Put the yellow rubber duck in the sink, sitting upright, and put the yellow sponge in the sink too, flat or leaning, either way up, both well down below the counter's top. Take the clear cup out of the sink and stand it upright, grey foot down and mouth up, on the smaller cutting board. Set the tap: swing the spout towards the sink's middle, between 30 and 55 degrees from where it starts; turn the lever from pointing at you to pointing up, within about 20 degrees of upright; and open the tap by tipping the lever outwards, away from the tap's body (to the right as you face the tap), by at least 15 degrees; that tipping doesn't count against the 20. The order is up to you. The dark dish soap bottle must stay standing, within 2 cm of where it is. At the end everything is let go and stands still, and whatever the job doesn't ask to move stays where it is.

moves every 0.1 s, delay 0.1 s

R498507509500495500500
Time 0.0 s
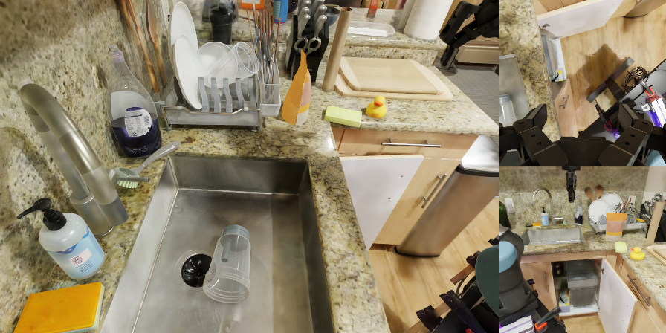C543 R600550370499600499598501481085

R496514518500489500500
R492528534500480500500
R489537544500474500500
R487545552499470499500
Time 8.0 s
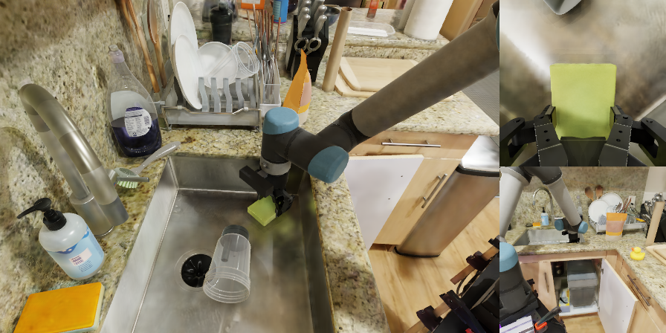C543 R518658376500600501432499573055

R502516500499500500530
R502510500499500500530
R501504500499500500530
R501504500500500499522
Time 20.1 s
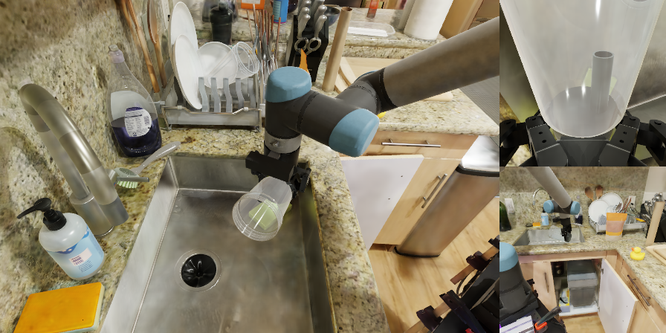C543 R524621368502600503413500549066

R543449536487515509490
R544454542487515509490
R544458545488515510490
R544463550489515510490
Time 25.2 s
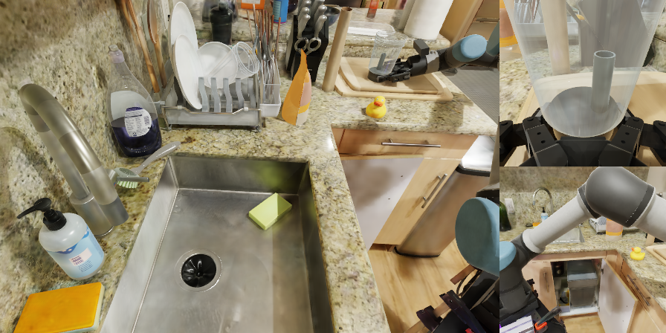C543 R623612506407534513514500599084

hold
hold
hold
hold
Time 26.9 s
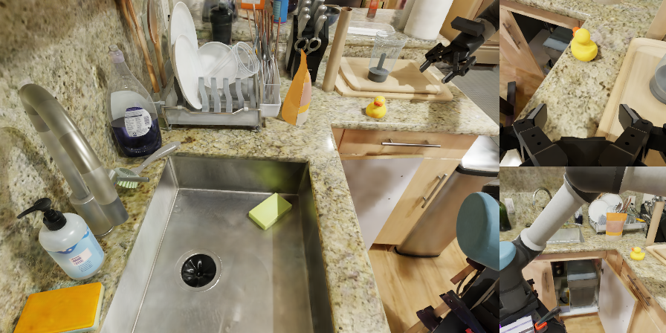C543 R654599472444578472456500590085

R477499487514474479500
R462502486516474481500
R454502483517474482500
R441504481518475485500
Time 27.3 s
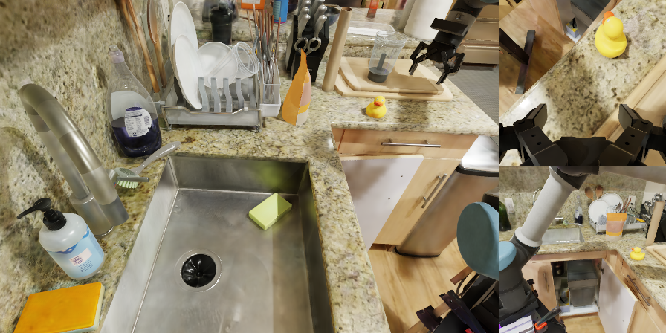C543 R645600468472592474432500573085

R434505479518476486500
R435506480517479489500
R441504482515482491500
R458502488512486494500
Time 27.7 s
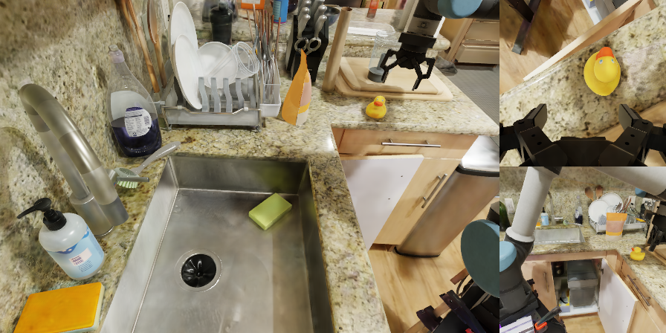C543 R619603460496600492412500548085

R471500492510489495500
R488499497506494498500
R495498499502498499500
R500497500
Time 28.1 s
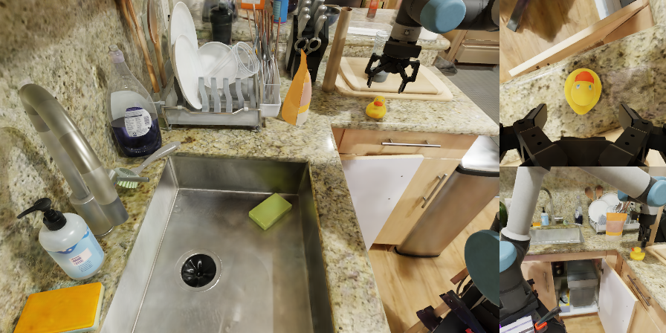C543 R611604458500600500408500539085

R501497500
hold
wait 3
R500508498501502500500
R499518497501505500500
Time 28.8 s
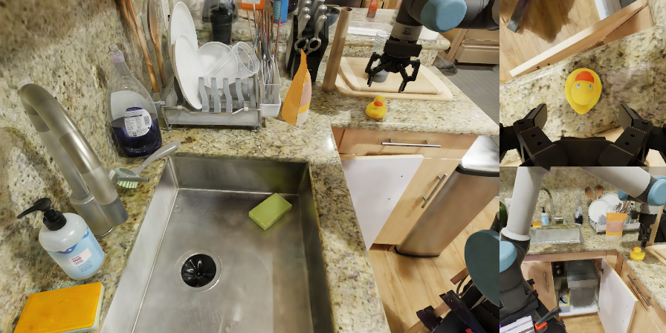C543 R612604458500600500408500540085

R499533495500507500500
R498543495500507500500
R499541496499504500500
R499533498
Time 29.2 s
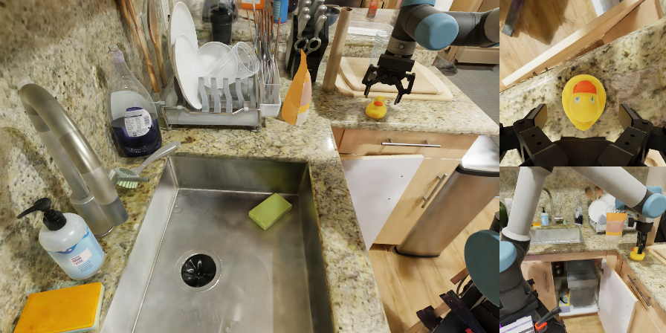C543 R611617456500600501412500547085

R500523499
R499521499
R500513499
R500509499
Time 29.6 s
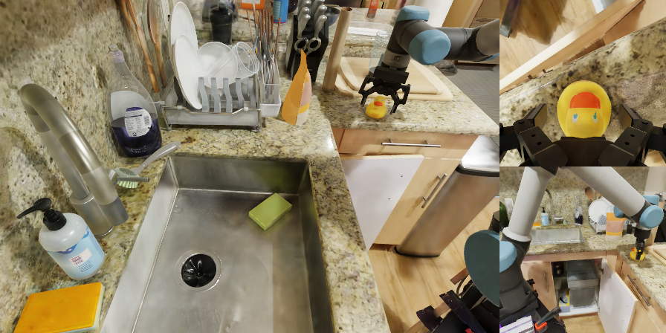C543 R611623456500600500412500547085

R500504499500500500460
R500503499500500500460
R500501499500500500460
R500500500499500500460
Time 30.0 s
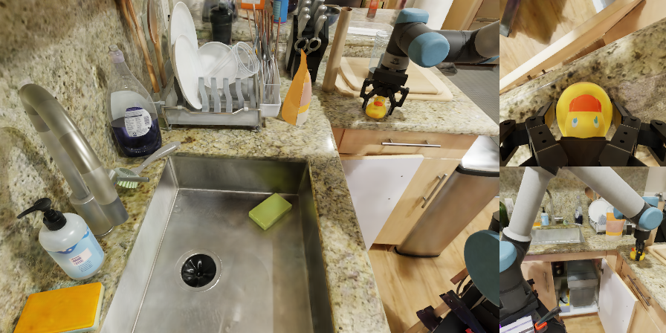C543 R611623456500600500412500547057

R499498500500500500460
R500498500500500500460
R500499499500500500460
hold
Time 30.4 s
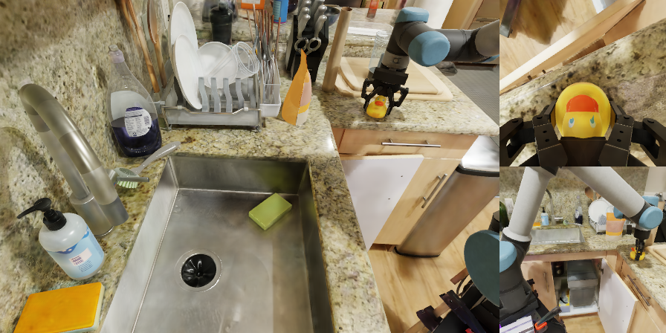C543 R611623456500600500412500547057

hold
hold
R498486499
R497472497
R483464480
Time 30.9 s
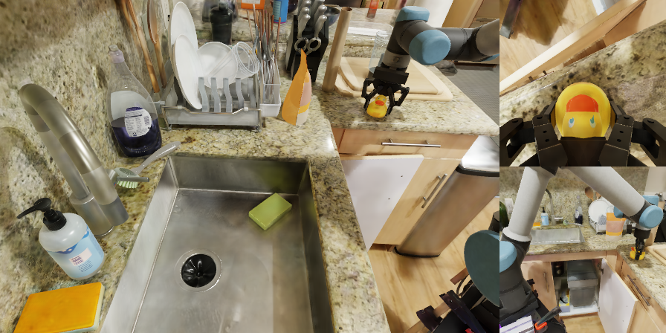C543 R611619455500600500412500547057

R469465465
R456471452501501500490
R452475450
R449482448500502500490
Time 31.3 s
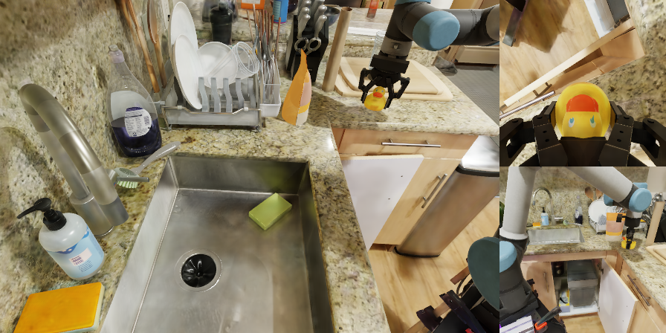C543 R597608440500600500412500548057

R447485449
R446490450
R444492451
R443496451
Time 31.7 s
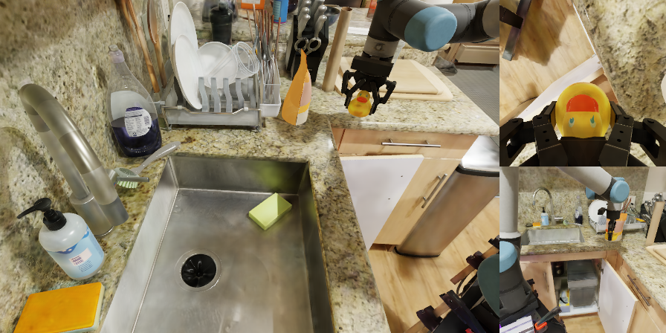C543 R577603422500600500413500549057

R442499452
R442503453500501500490
R441504454
R441509457
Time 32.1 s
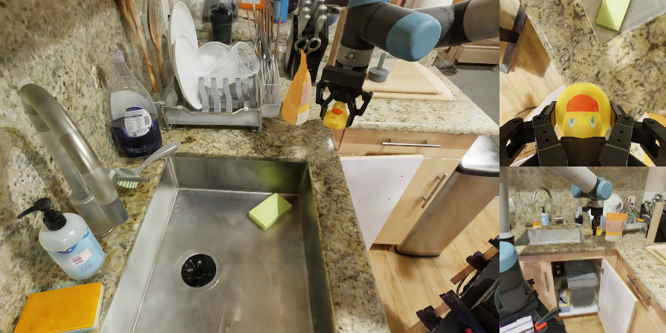C543 R555603405500600500413500549057

R440513458500501500490
R439519463
R438522465
R437529470500501500490
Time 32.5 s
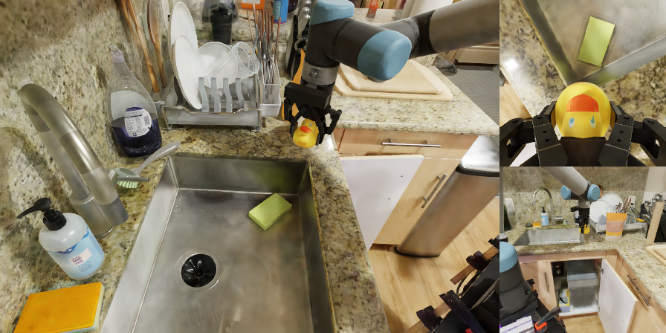C543 R533609391500600500413500550057

R438532472
R439538476
R440541479500501500490
R441546484
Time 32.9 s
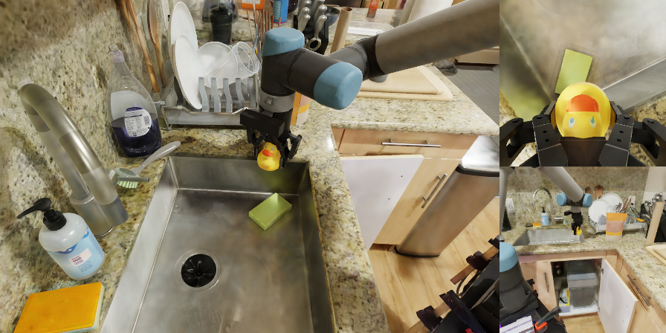C543 R511621382500600500414500551057

R443548487
R446552490500501500490
R449555491
R462556494
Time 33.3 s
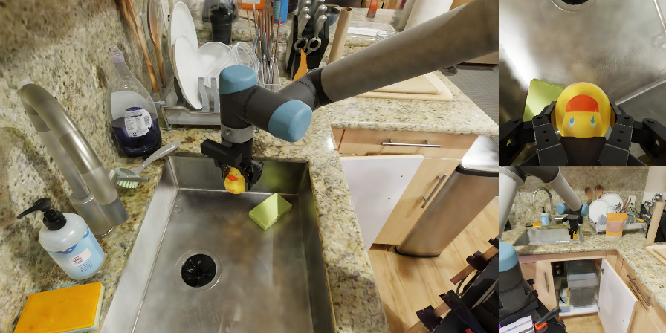C543 R490639378500600500415499552057

R475555496
R489545498
R495536499
R499527499
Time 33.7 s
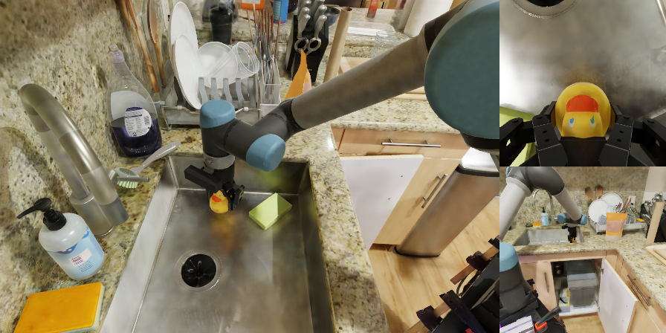C543 R484655377500600500415499552057

R500524499
R500515499
R500509499
R500504499499500499528
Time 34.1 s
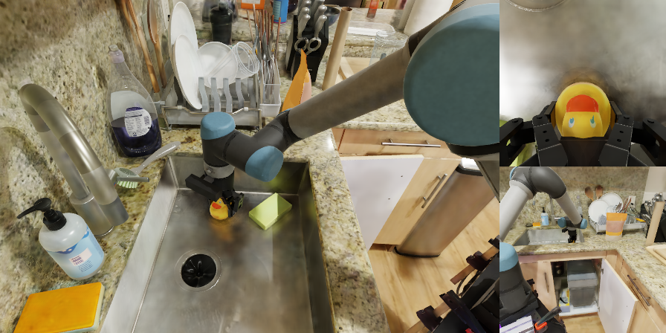C543 R484660377500600500415499552057

R500504499500500499528
R500504499500500499528
R501504499500500500521
R501503499499500500508
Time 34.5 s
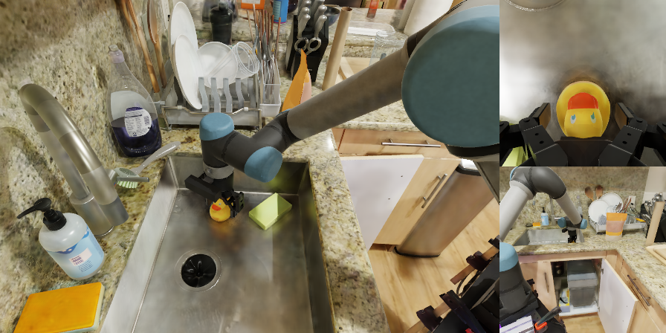C543 R484661377500600501415500552081

hold
hold
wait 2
R500489500
R500477500
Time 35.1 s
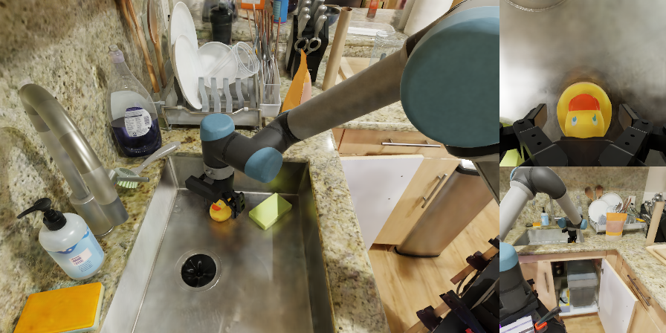C543 R484661377500600500415500552085

R499459500
R499448500
R496453497494508505489
R494465494487516510489
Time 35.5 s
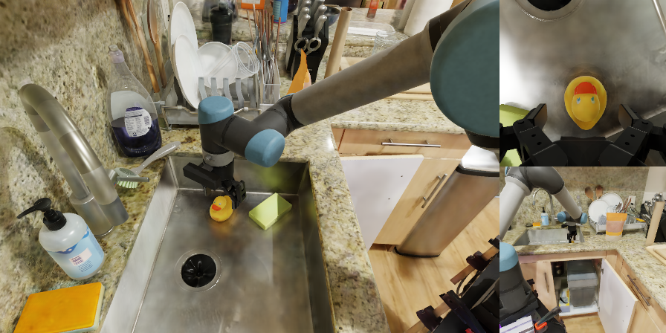C543 R484646376500600498416501554084

R490470488482523516477
R489465484482523517487
R486457478483523519475
R485453476484523519487
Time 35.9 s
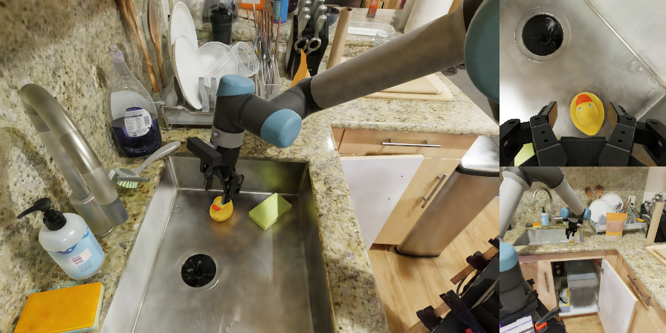C543 R480636371476595478435501576060

R483449472486523521475
R481447471488523522487
R482452474490523523475
R483458479491523523487
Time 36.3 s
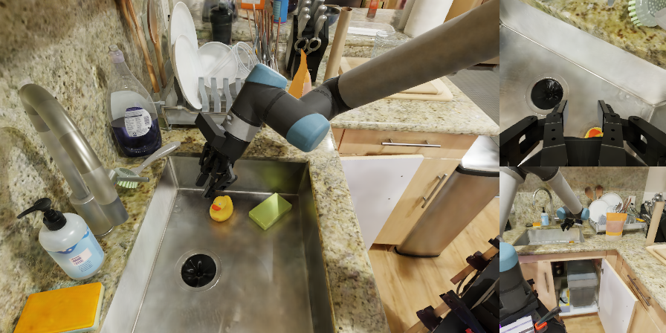C543 R473618361444580476460500592035

R486471486492523524477
R487478491494523524488
R485490496496521522481
R480497498497518520491
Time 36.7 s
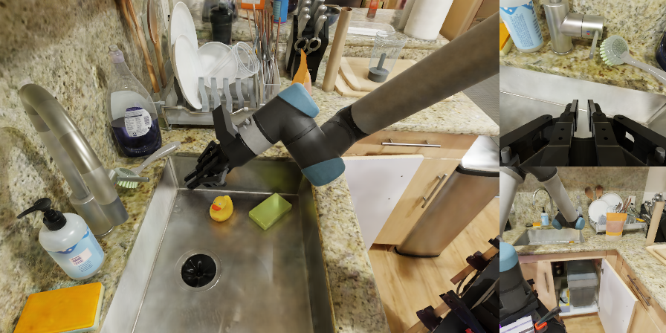C543 R468610357418557491489499599011

R478502500498513515489
R479503500499510511500
R488501500500505505500
R495501499500502503500
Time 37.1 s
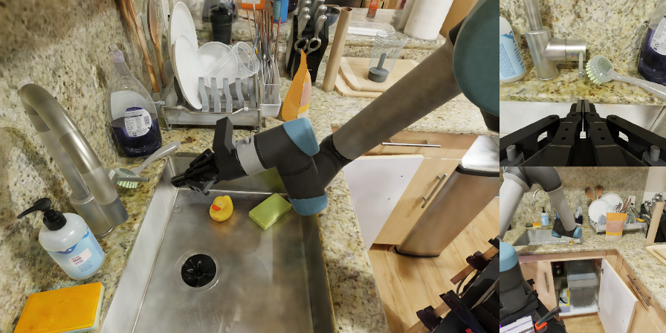C543 R460611357410544503503500600001

hold
hold
hold
hold
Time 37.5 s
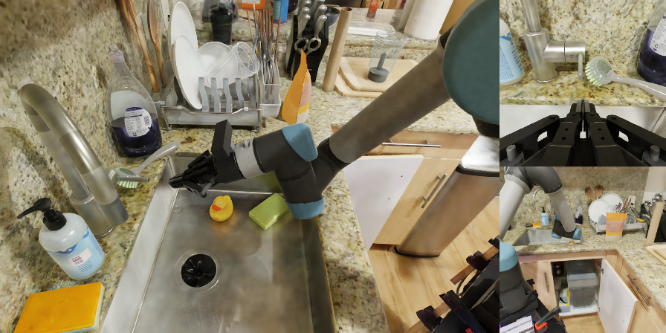C543 R460611357410543502503500600001

R495502499
R489505498
R481509497
R476511497
R474510497
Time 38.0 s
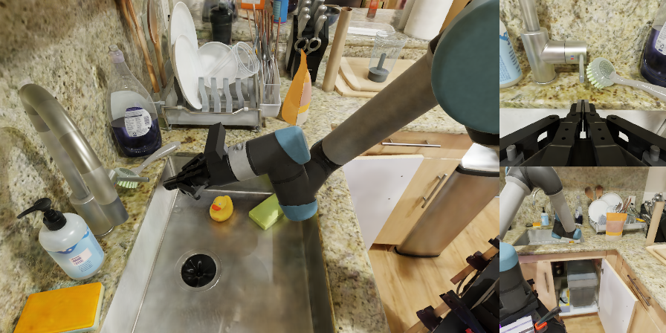C543 R455614357410543502503500600001

R476508498
R481504499
R486503500
R493502500
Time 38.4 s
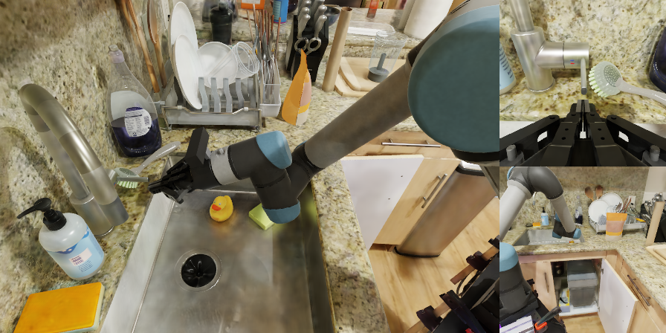C543 R447615356410543502503500600001

R497502499
R501496499
R502490499
R502482500
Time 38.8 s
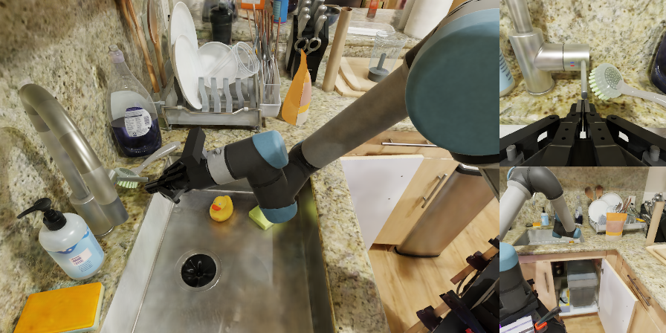C543 R447615356410543502503500600001

R500477500
R497472500
R495468500
R489466500
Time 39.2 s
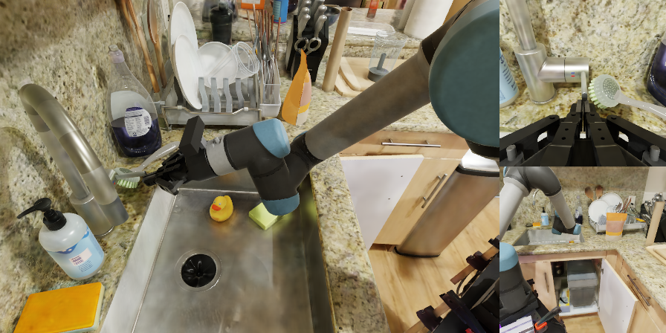C543 R446606356410543502503501600001

R484465500
R477469500
R473472500
R472478500
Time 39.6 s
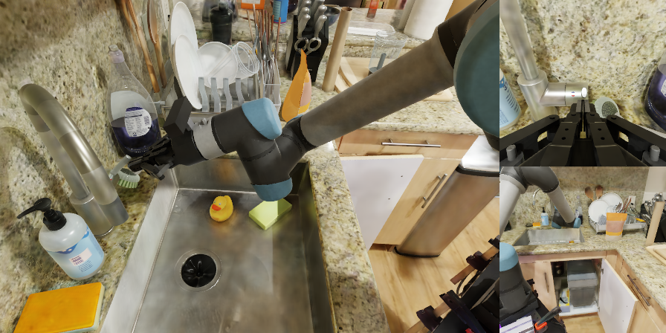C543 R439596357410543502503500600001

R473485499
R479491499
R482494499
R491497499
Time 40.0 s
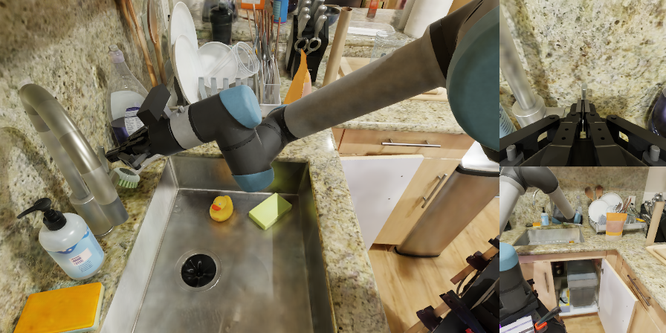C543 R431592357410543502503500600001

R495499499
R500497495
R500493490
R498491486
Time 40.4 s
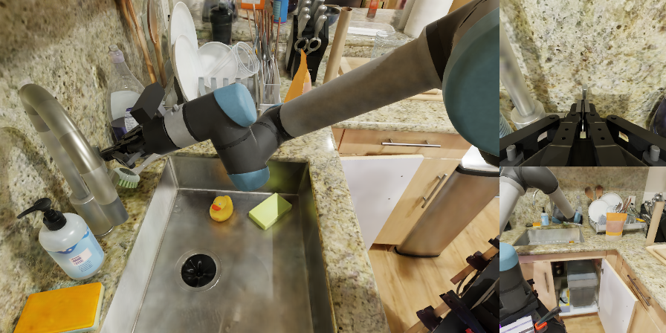C543 R430591356410543502503500600001

R495489486
R488492491
R483494496
R484497505
